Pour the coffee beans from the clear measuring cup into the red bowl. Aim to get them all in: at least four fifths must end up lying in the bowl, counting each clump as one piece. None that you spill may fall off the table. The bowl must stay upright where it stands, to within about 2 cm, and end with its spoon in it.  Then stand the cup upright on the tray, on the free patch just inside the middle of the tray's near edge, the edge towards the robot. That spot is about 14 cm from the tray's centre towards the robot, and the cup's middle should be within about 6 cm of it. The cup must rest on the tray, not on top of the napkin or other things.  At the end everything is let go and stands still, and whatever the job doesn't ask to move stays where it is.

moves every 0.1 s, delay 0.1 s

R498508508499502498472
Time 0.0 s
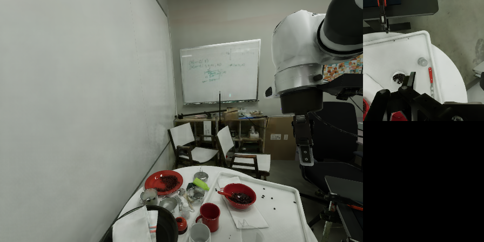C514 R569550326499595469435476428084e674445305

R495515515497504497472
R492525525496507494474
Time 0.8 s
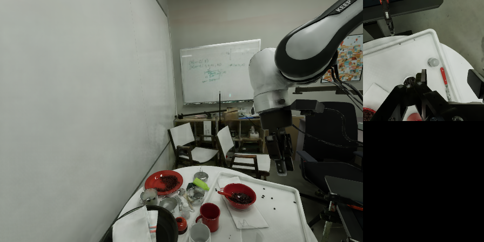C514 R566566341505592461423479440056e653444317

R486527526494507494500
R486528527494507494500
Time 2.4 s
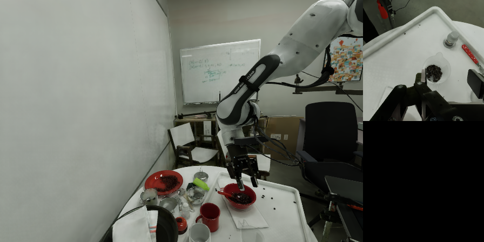C514 R557601369512581442406491467056e615467348

R490529518493509493500
R491532517492509493500
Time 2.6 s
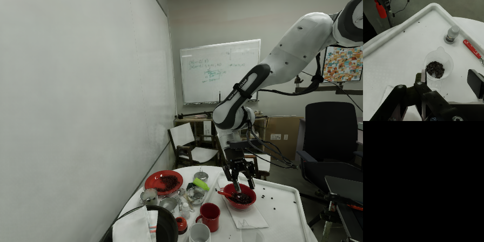C514 R556606372512579440405493471056e612472351

R490535519492510493500
R492527515493508494500
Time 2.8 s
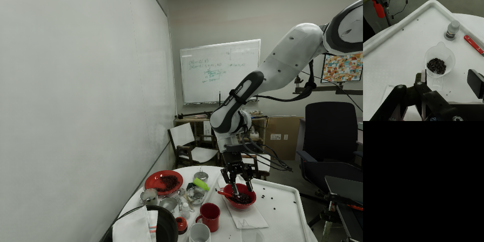C514 R555611375512577438403495475056e609477355

R492531513494507495500
R492532511494506495500
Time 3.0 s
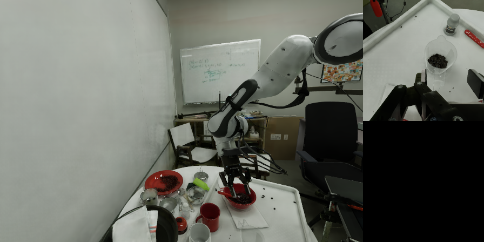C514 R554616377512576436403496477056e607483358

R492533510494506495500
R493530508495505496500
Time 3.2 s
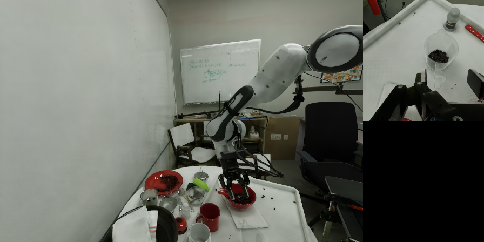C514 R553621379512575435402498479056e605488360

R494526504495504497500
R496521501496504498500
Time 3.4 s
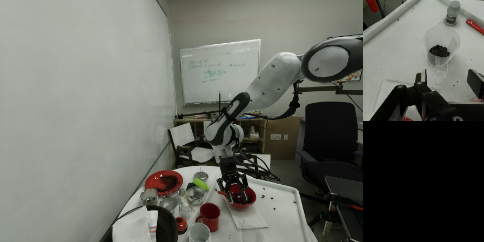C514 R553626380513574434402499480056e604493362

R496516498496503498500
R497512497497503499500
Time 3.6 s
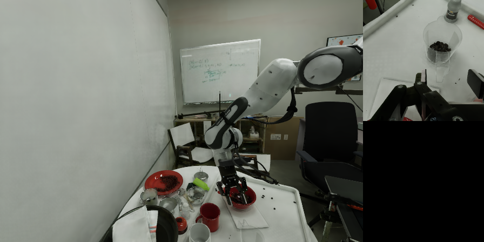C514 R553630380513574434402499480056e603496363

R497509497497503499500
R497507496497503499500
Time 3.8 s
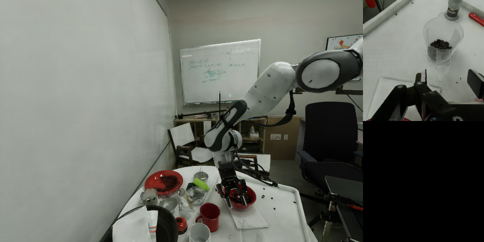C514 R553632380513573433402500481056e602498363

R497506497498503499500
R497507496498503499500
